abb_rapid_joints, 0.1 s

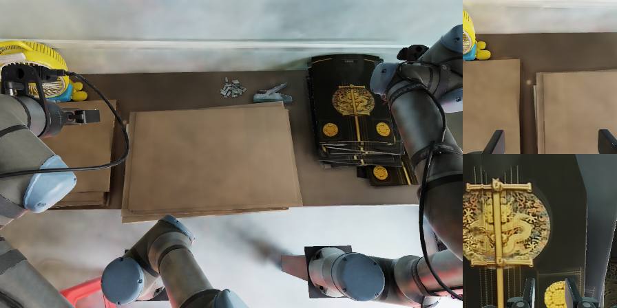R joints -99 -102 -99 -66 91 -7, 542 -524 183, 8 0 -100, -4 -100 0, 32. L joints -45 -55 -110 -84 72 41, 378 380 423, 49 1 -87, 1 -100 -1, 87. Camera 66 16 1002, 34 0 -94, -2 -100 -1
T_ROB_R: MoveAbsJ [-98.9,-101.5,-99.1,-66.3,91.3,-6.7], vmax, fine, tool0;
T_ROB_R: g_MoveTo 32.0;
T_ROB_L: MoveAbsJ [-45.0,-54.6,-109.5,-84.3,72.0,40.8], vmax, fine, tool0;
T_ROB_L: g_MoveTo 87.0;

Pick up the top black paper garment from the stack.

T_ROB_R: MoveAbsJ [-101.5,-111.8,-89.1,-68.9,90.8,-9.4], vmax, fine, tool0;
T_ROB_R: g_MoveTo 32.5;
